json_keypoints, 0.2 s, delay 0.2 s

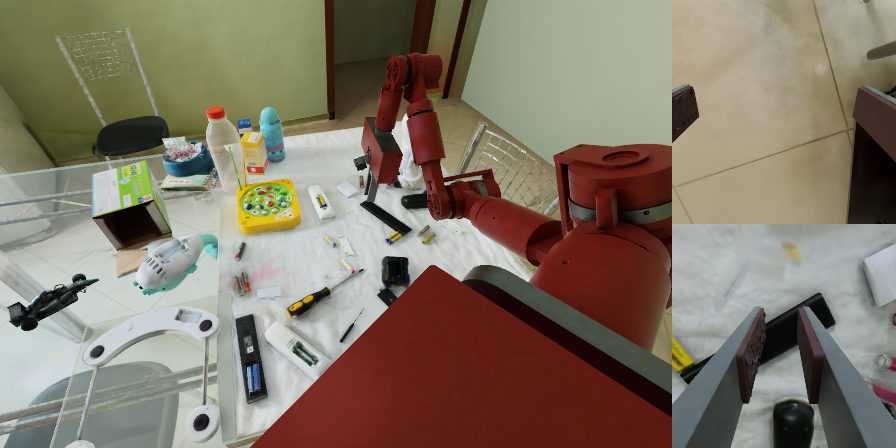R 484 -548 64, 7 8 -99, 81 -59 1, 19. L 196 435 -409, 25 0 -97, 0 -100 0, 94. Base. Head -46 45. Camera 95 -42 585, 51 -50 -70, -71 -71 -1
{"right": {"points": [476.5, -557.8, 183.6, 468.6, -536.9, 64.1, 500.3, -559.9, 64.4]}, "left": {"points": [166.7, 434.7, -292.2, 196.0, 377.7, -408.6, 196.3, 491.7, -408.5]}, "base": [0.0, 0.0, 0.000], "head": [-0.801, 0.779]}

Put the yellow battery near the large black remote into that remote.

{"right": {"points": [460.4, -573.7, 183.6, 451.6, -553.1, 64.2, 484.1, -572.9, 64.4]}, "left": {"points": [166.7, 434.7, -292.2, 196.0, 377.6, -408.5, 196.4, 491.6, -408.5]}, "base": [-0.1, 0.0, 0.000], "head": [-0.799, 0.779]}
